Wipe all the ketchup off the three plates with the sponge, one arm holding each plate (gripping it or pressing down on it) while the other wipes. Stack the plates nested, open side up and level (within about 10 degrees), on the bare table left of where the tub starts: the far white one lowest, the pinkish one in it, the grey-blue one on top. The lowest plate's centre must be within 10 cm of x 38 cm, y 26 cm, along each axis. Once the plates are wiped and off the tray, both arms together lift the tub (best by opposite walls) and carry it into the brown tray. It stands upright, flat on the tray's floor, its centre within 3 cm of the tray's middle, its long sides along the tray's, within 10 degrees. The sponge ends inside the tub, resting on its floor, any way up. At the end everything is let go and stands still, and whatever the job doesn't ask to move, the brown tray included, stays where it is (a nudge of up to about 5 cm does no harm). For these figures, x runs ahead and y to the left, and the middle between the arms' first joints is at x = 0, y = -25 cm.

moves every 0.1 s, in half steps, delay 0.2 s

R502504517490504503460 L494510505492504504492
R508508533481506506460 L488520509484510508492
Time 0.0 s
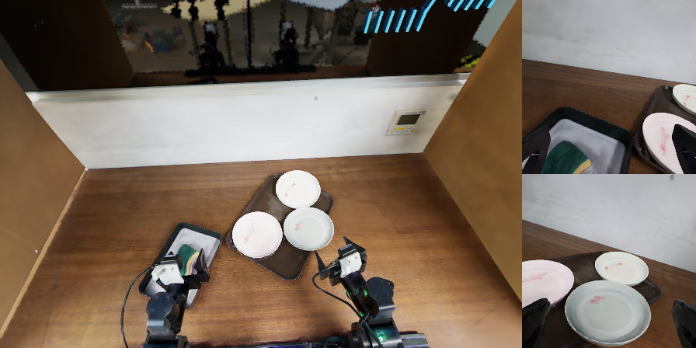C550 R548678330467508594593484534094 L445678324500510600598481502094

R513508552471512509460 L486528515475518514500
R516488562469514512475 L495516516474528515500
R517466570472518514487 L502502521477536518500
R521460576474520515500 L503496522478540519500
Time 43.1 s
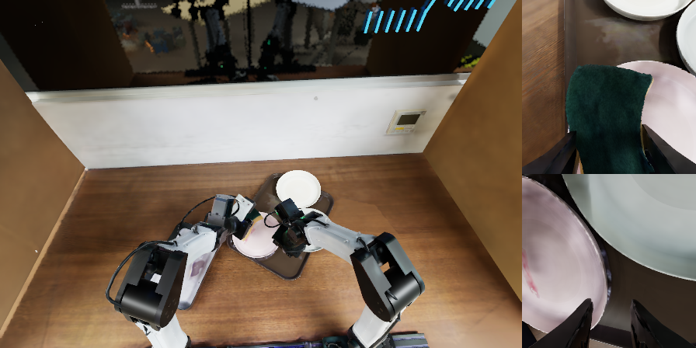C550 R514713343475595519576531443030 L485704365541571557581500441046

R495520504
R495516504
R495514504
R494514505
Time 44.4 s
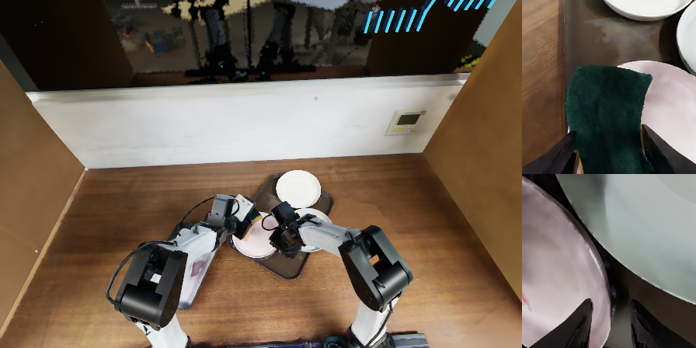C550 R512719345475595518576531443020 L485704365541571557581500441046

R500498500 L537564470498500506490
L516582485496496505490
L493598475483494510490
L485604459471496516490
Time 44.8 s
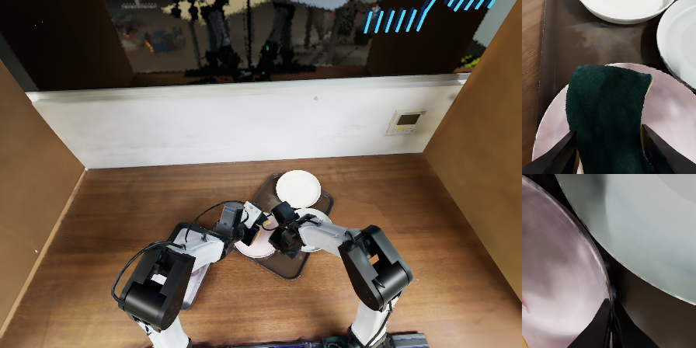C550 R512720345475595518576531443003 L492707362543567561580503440046

L491578471475498514490
L496566485479498512490
L490560497480500510490
L480556507481500508490
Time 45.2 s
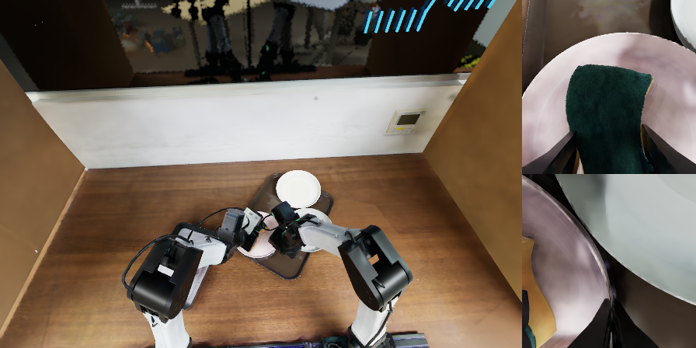C550 R512720345475595518576531443003 L491716360539572558581502442046

L467554491484500508490
L453552473486500509490
L456554452486498512490
L459554435485496514490
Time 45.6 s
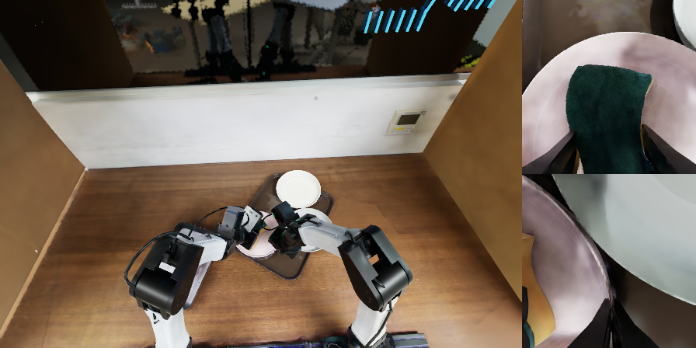C550 R512720345475595518575531442003 L491716361541572555580500440046

L477556433485496514490
R504498505 L496558435484496515490
R507498508503506500498 L515560454482496514490
R506498509503506500498 L529560464480498513490
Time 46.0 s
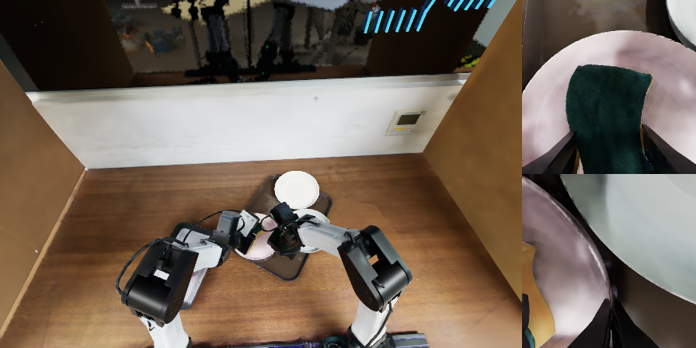C550 R511720343473595516577531445003 L488715357541571557580502441046

R507498508503506500498 L532560484478498509490
R505500506 L535558503478502506490
R504498505 L519558514479502504490
L501556518482504504490
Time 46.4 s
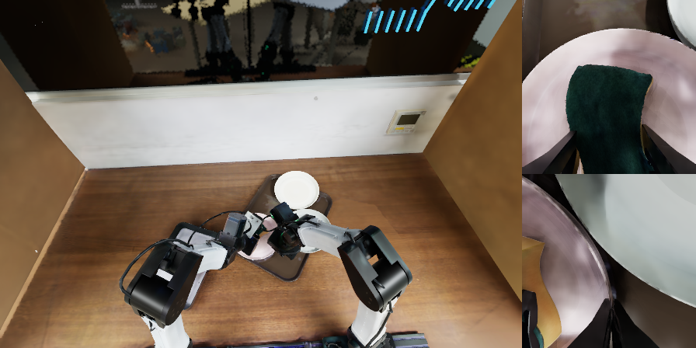C550 R511720344474595517577531444003 L491716357536573559582505443045

R495500496 L478556506482502504490
R494500495499492502498 L460556497481502506490
R494500495499492502498 L448554479482502507490
R494500495499494502498 L439554465484500511490
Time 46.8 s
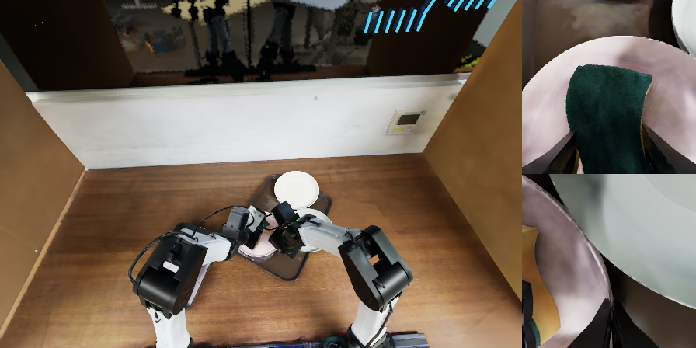C550 R512719345476595519575531441003 L494716361539572557581501442045

R494500495 L447554443485498514490
R497500498 L457556431485496514490
L480556433485496514490
R504498505501506498498 L501558436484498515490
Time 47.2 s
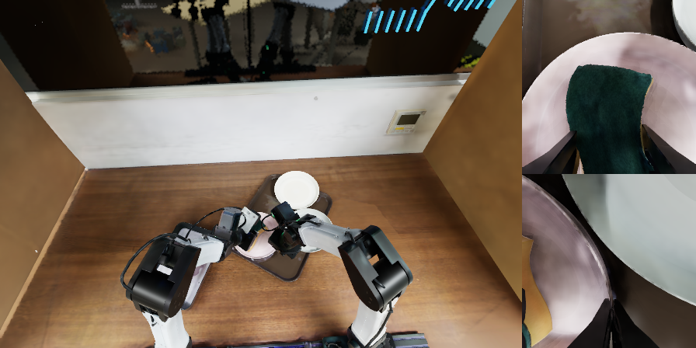C550 R511720344474595518577532445003 L489716359542572556580500440045

R505498506501510498498 L517558453482498514490
R505498506501510498498 L529560464480498513490
R505498506501508498498 L532558484478498509490
R505498506501508498498 L535558503479500504490
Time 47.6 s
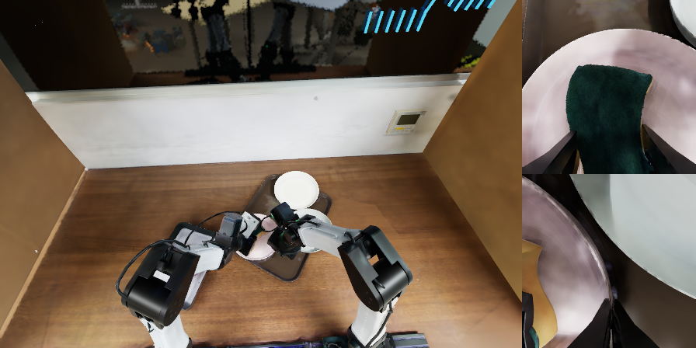C550 R511720343473595517578532446003 L489716356538572559581505442045

R504498505 L519556514479502504490
L501556518482504504490
L488556486482504504490
R497500500501492498498 L477556453482504507490
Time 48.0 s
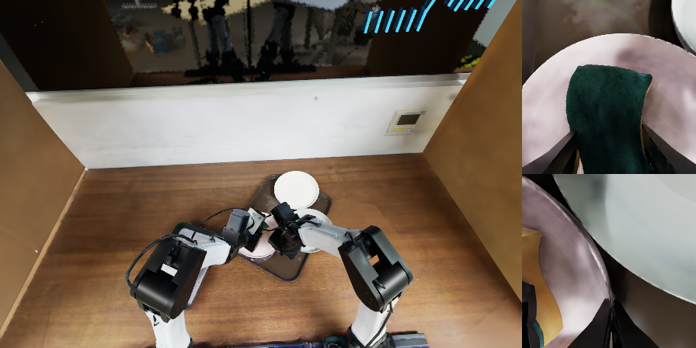C550 R512720344475595518575531441003 L493716359536573558582504443045

R497500500501492498498 L483530465492504504490
L493502482499504502490
L503488500503504500490
L503466502
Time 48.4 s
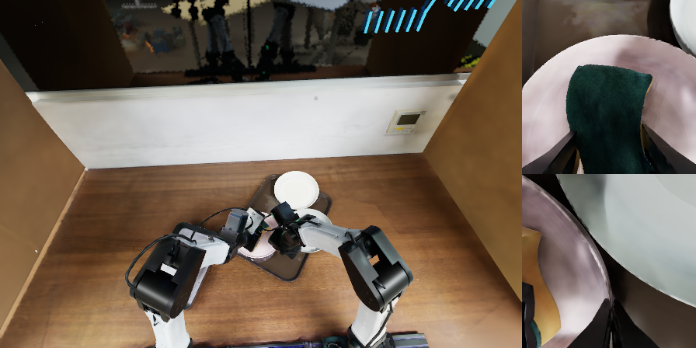C550 R512719345475595519576531443003 L493716359538572558582503442045

L503450502
L505440506
L509438514507504498490
L510454517507504498490
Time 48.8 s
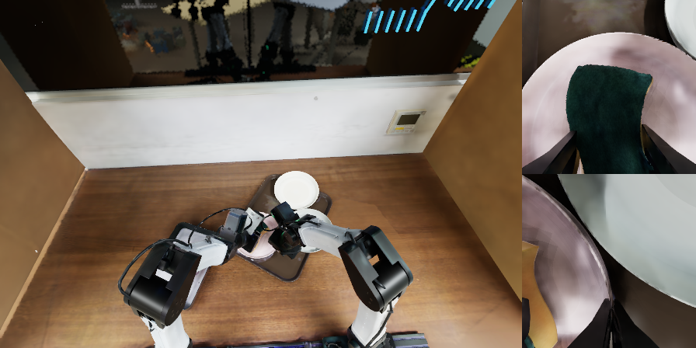C550 R512719345475595519577531444003 L492713357538573556582502442045

L506460519505504496490
L503466520
L502464521
L506460522506504499490
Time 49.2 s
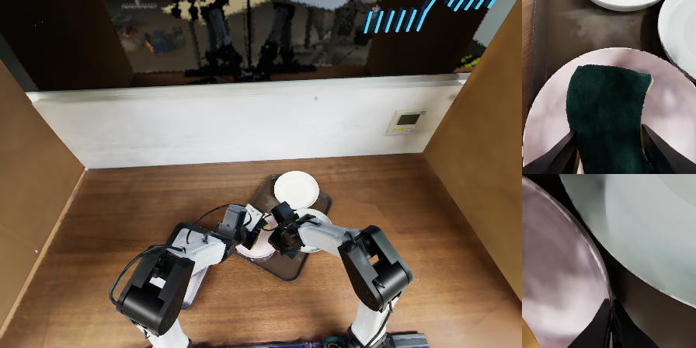C550 R512719345475595519577531444003 L492708358538573557582502442045

L506460519506504499490
L504462521506504499490
L503462520506504499490
L506468519506504499490
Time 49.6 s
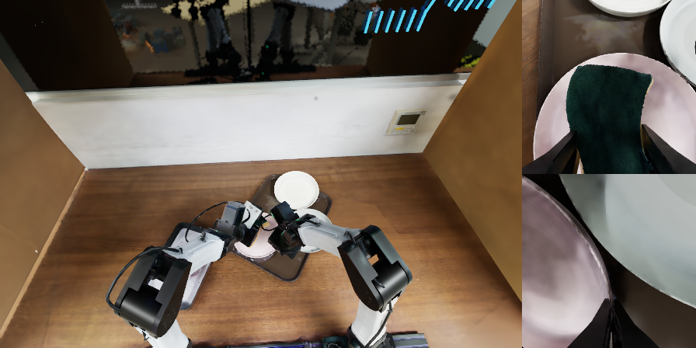C550 R512719345475595519577531444003 L491706359538573557582502443045

L508472516506504499490
L508476513506504499490
L508478513506504499490
L508480513506504499490
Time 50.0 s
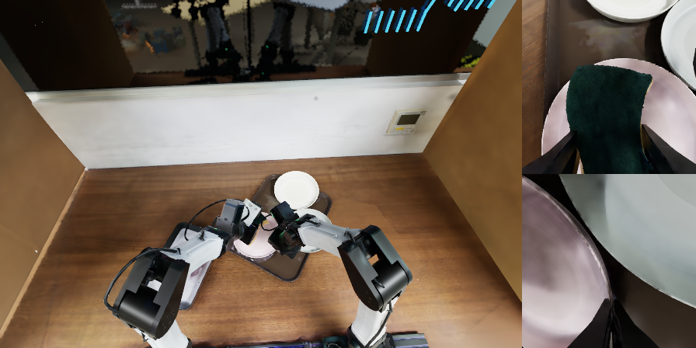C550 R512719345475595518577531444003 L491704360538573557582502443045

L508480513506504499490
L507484510
L504490505
L502496501
hold
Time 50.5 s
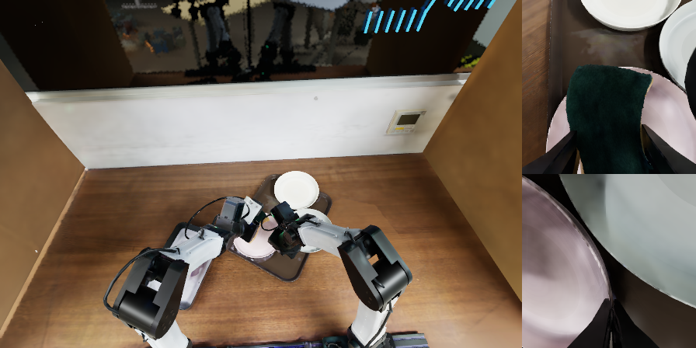C550 R512720345475595518577531444003 L491702361539571558581503442045

hold
hold
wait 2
R500500500499502502518
R500500500500502500518
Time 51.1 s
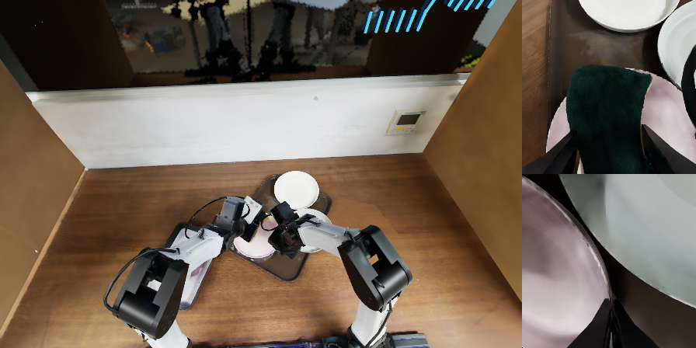C550 R512720345475595518577531444003 L492701361539571558581503441045

R498500499500500500512
hold
hold
hold
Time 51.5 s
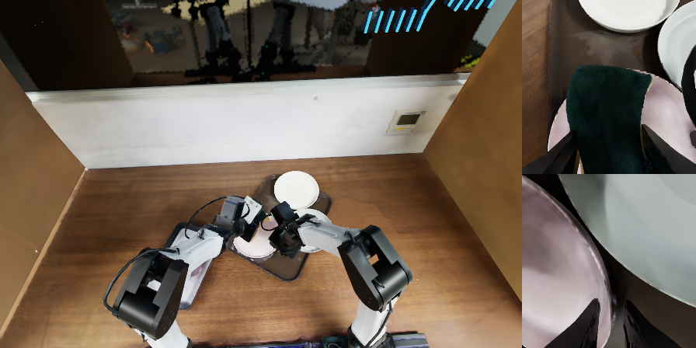C550 R512719345475595518576531443019 L491701361539571558581503441045

L474496488
L447492473
R504480498 L428494459
R508460496 L425512444493502502490
R507446498 L433524443490504503490
R503428502508500506500 L435526444492502501490
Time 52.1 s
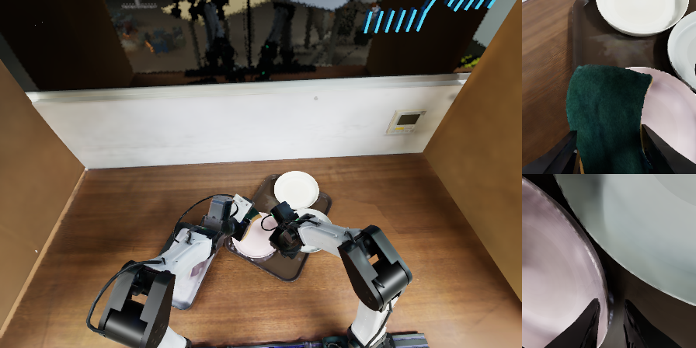C550 R512719344476596516577529443019 L482696360538569562583504444045

R504418505510500507500 L433526443494500501490
R504422505510500507500 L436526442493498500490
R522424501508500503500 L436530442493496500490
R538428496506498499500 L436532442493494500490
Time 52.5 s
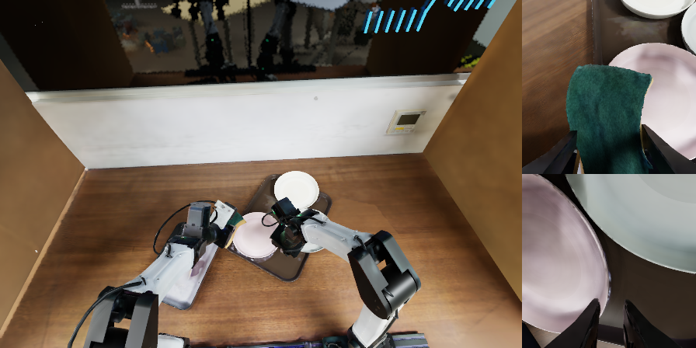C550 R514712342477596515577528442019 L469695353536569563585504447045

R545428493506498499500 L439534445491492498490
R556440492510494497500 L442534447491492498490
R568456486506494495500 L442534447491492498490
R578468478506492492500 L442534444492492497490
